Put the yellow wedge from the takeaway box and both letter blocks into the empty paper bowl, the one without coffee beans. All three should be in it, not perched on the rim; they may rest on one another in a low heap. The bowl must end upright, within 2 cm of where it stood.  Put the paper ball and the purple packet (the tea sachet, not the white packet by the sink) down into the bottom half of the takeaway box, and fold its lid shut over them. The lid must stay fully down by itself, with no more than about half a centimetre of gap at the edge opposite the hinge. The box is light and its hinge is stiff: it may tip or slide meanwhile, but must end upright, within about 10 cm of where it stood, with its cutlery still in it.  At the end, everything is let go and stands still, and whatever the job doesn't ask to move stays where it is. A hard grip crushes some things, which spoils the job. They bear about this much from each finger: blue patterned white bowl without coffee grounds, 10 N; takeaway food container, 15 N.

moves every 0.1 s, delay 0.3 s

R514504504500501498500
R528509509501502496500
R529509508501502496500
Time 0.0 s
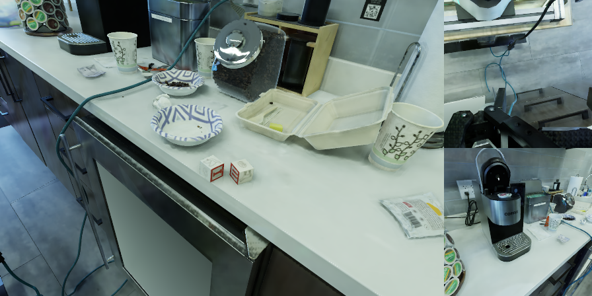C536 R368520373468595499439480577088e304449291

R536512509500502495500
R542513509500502494500
R548513511501502493500
R539509508500501495500
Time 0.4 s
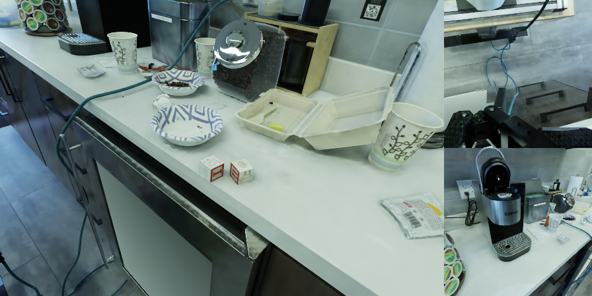C536 R372522375471596501440481578088e306447292

R540508508500501495500
R544508510500501494500
R550509512501502493500
R540507509500501495500
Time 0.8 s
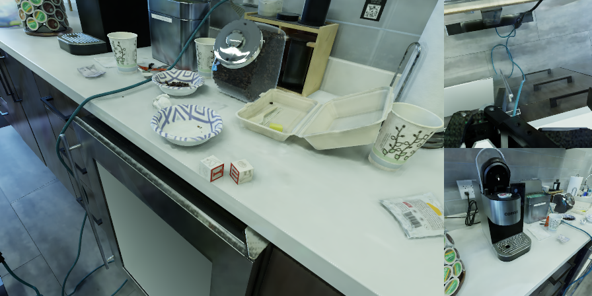C536 R382526378477597503441484579088e310444297

R542508509500501496500
R545509510500501495500
R551510512500502493500
R541507508500501495500
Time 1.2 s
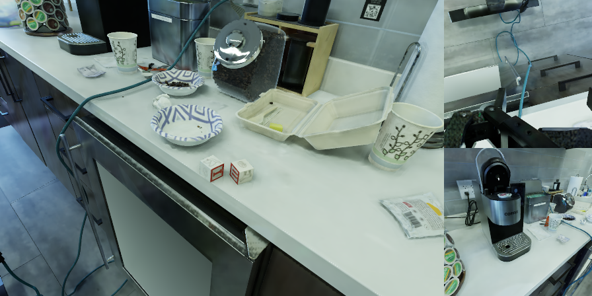C536 R393530381482598504443486581088e314441302

R542508509500501495500
R545509510500501494500
R551510511500502493500
R541508508499501495500
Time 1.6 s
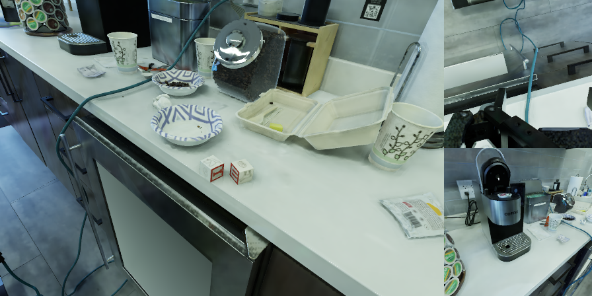C536 R404533384488599506444488582088e320438308

R542509509499501495500
R546510510500501494500
R551511512500501492500
R541508508500501494500
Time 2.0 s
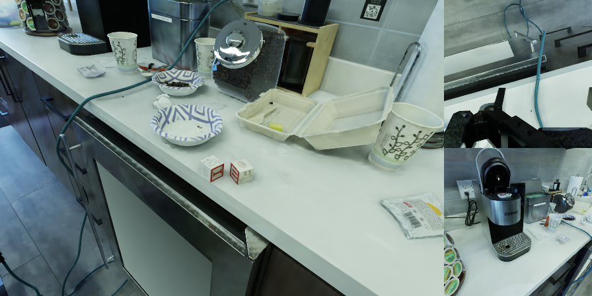C536 R414536387493600507446490583088e326436313

R542509509500501494500
R546509510500501494500
R551511512500502493500
R542508508500501495500
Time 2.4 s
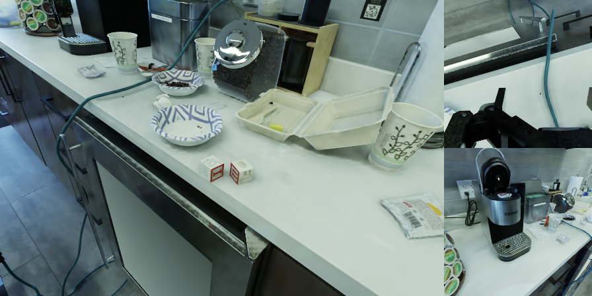C536 R425539390499600508447493585088e333435319

R543510509499501494500
R546510510500502493500
R549510511500502493500
R541509509500502494500
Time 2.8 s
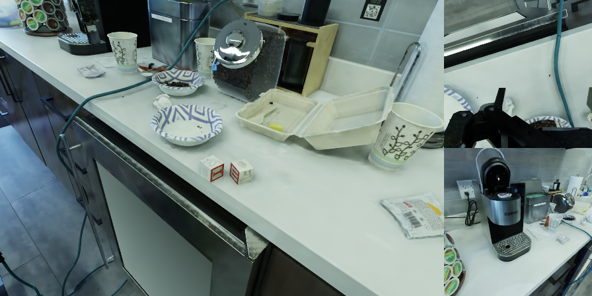C536 R435543393505599510449494586088e339434324

R538508508499502495500
R534506507499501495500
R532504507499501495500
R529503506500502496500
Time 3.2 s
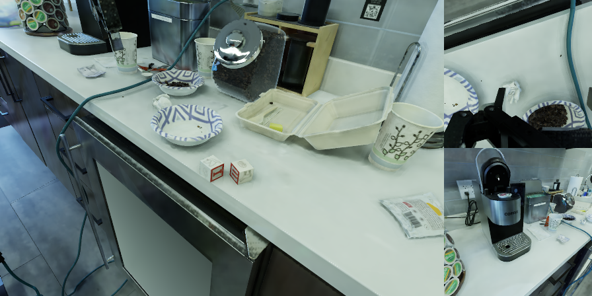C536 R446546396510599510450496587088e346435330

R526503504500502496500
R523502503500502497500
R520502503499502497500
R519501503499502497500
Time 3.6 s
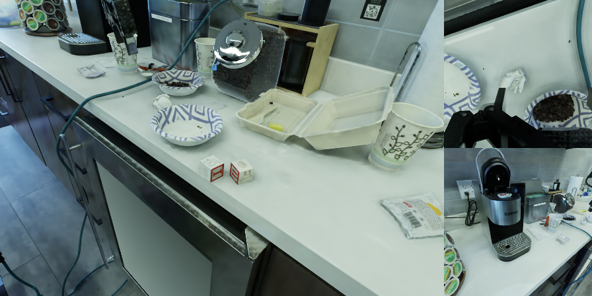C536 R452548398514599511450498587088e350436333

R519500503500502497500
R518500503500501497500
R516500501
R513499501
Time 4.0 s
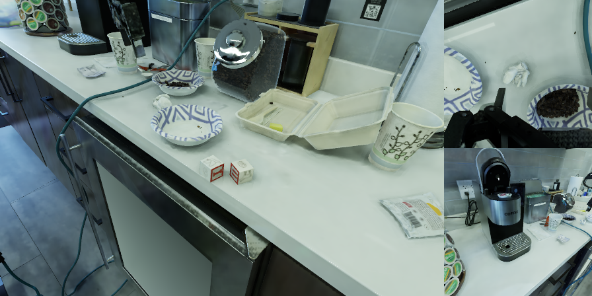C536 R456549398515598511451498587088e353437335

R511498500
R510498500
R509498500
R509498499
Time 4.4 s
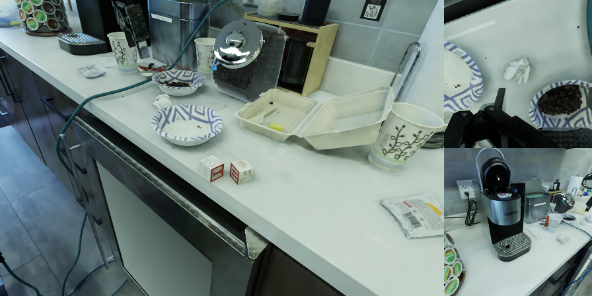C536 R457550399516598511452498587088e354437336

R508498499
R505499499
R503500500
hold
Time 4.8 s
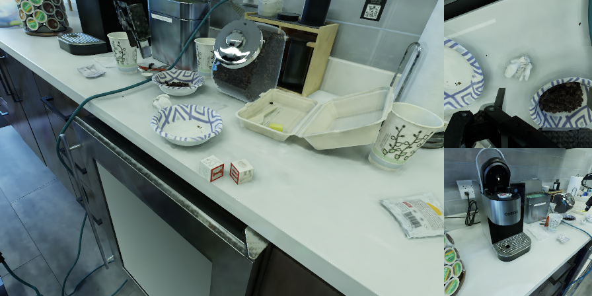C536 R459549399517598511452499588088e354437336

hold
hold
hold
hold
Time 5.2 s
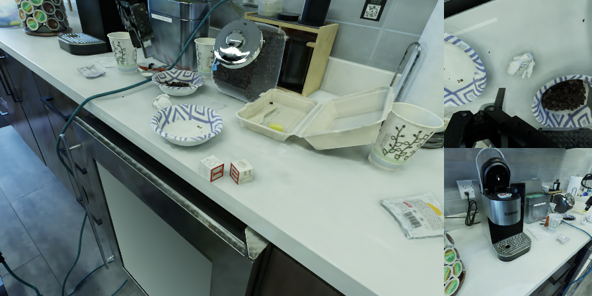C536 R460549399518598510452499588088e355437337

R504513500
R509527499
R511537498
R514545497500500500492
R515548497500499500492
R514544498500498501493
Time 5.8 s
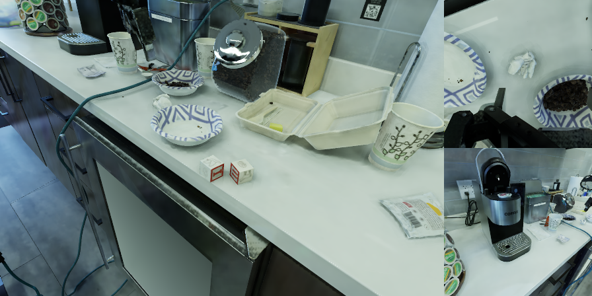C536 R461552399518598510452500588088e357438338

R513539499
R512531501
R511524502
R508516503
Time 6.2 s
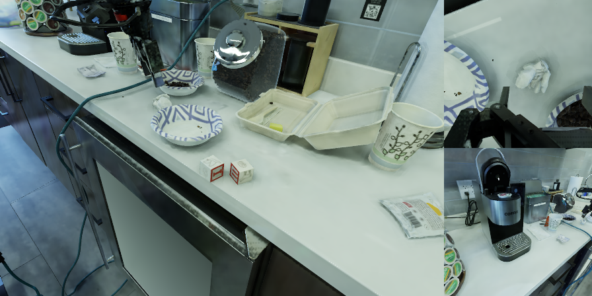C536 R465566397519598508453502588080e365442344

R505513504
R503511504
R502510504
R502508504
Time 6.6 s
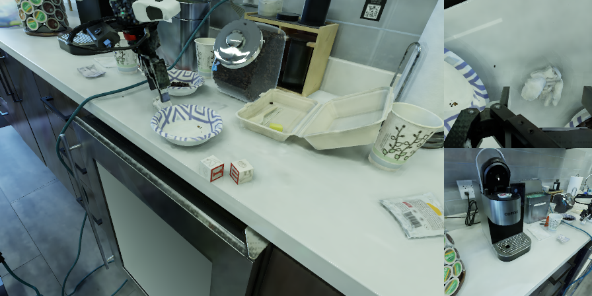C536 R468574397518598508452502588080e370445347

R502508504
R502508504
R501507504
R500506504
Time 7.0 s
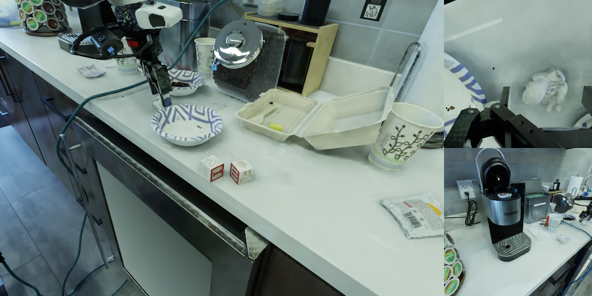C536 R469577397518598508452502588080e372446349

R500505504
R500503504503499500460
R500502503503499500460
R499501502502498501460
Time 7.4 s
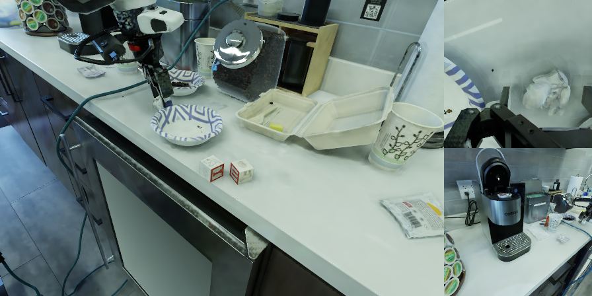C536 R469579397518598508452502588080e373447350

R498501502502498501460
R498500502502498501460
R498500502502499501460
R498500501502499501460
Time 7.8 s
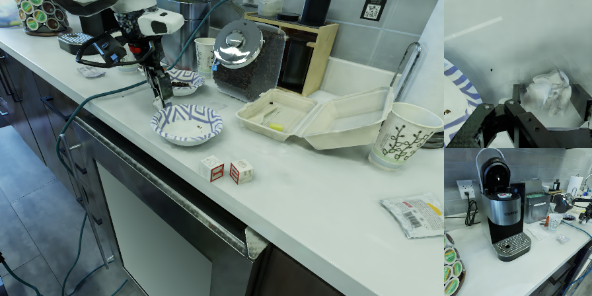C536 R470580398519598508452502588055e374448350

R498500501501499501460
R498500501500499500460
hold
hold
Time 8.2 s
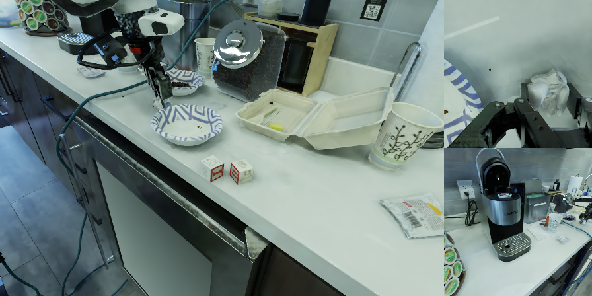C536 R470580398518598510451500587044e374448350

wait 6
R499480498
R499460496500500499490
R508439493500499498490
R515424490500499498490
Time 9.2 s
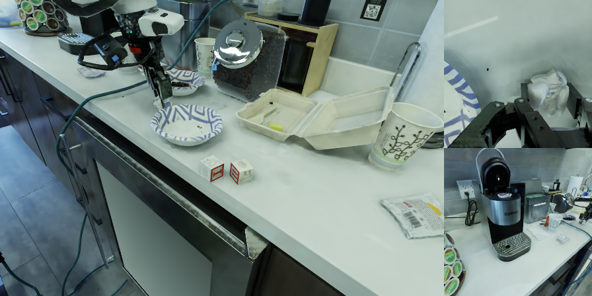C536 R469579399518598510451500587044e373447349

R531424488500498498490
R543430487500497498490
R549450487499497498490
R550467489
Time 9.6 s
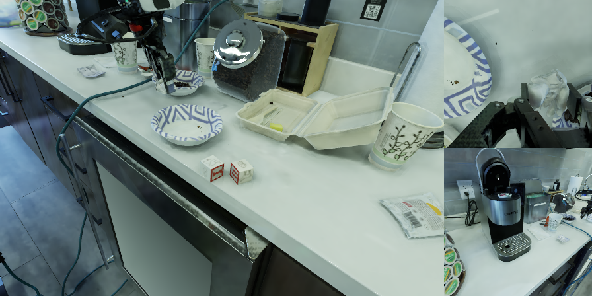C536 R473565399522597512450500587044e369444346

R549480492499498500490
R539490497
R542496499500498501490
R546499500
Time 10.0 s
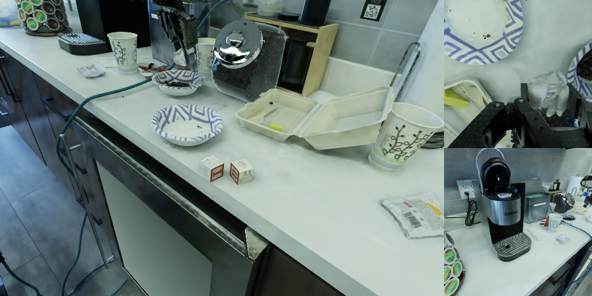C536 R486548395526596513448503585044e368443343

R551498499500498500490
R544499500
R545502500
R547505501501498501490
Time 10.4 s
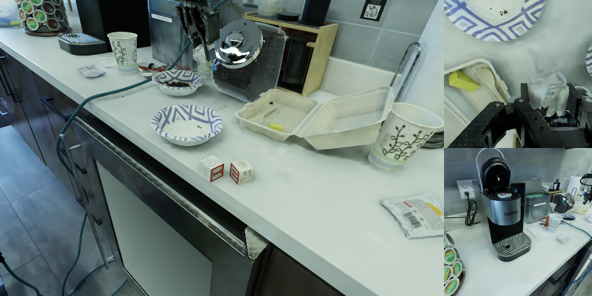C536 R497546393527595513447504584044e374446345

R552506501
R544506501501498501490
R544511502502498500490
R545515504
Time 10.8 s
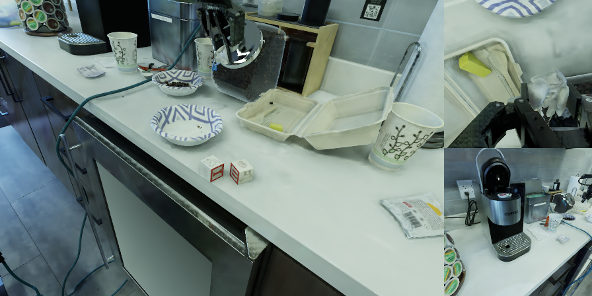C536 R509546392529595513446505584044e381452347

R548518504502498500490
R541515504
R540520504502498500490
R540525505502498500490
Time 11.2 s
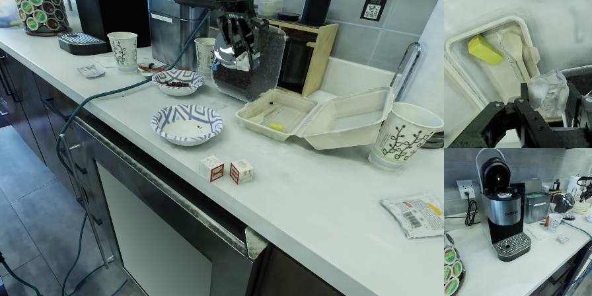C536 R521549391531594513445506583044e389460349

R541529505502497500490
R535524504502498501490
R532529505503498500490
R529530506503498500490
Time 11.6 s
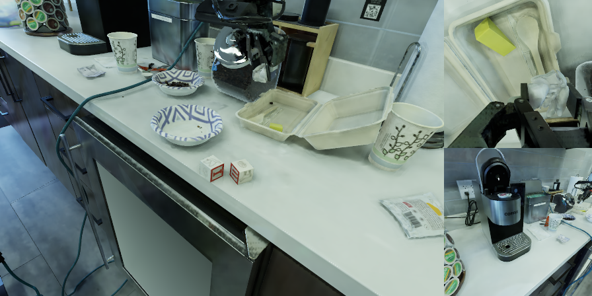C536 R531555391532594514444507583044e397469351

R526530506503498500490
R522524506503498500490
R518521505503498499490
R515517505503498499490
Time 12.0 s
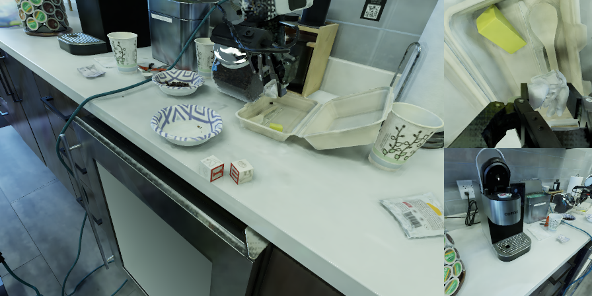C536 R538564391533593514443508582044e404480351

R513514504503499499490
R512511504
R511509503
R510508503
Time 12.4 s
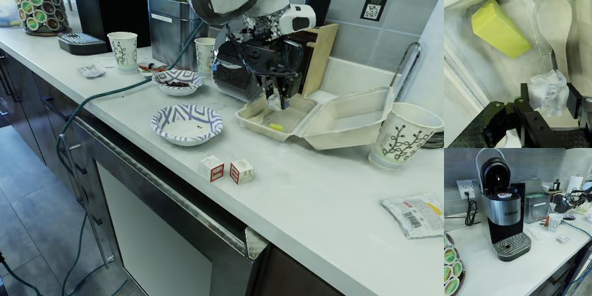C536 R541572392533593515442507581044e407487352

R510508503
R509507502
R509507502
R508505502
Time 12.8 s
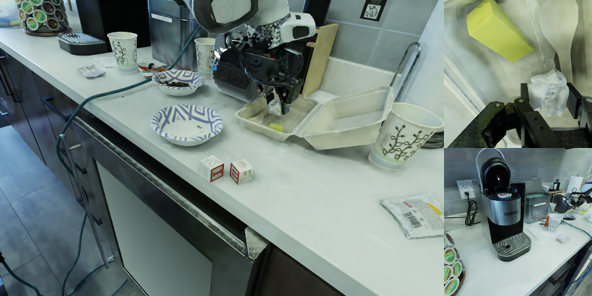C536 R542575393533593515442508581044e408490352

R508504502
R507503502502499500520
R506503501502499500520
R505503501502499500520
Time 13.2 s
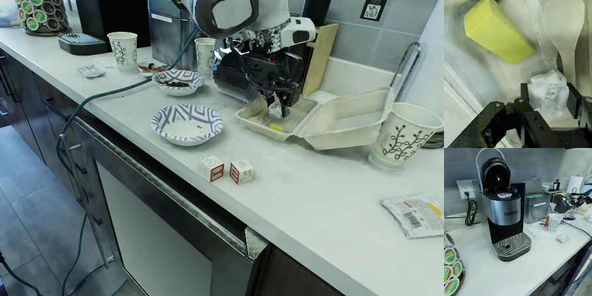C536 R543577393533593515442508581044e409492352

R505503500502500500514
R505501500502500500506
R505500500
R503500500
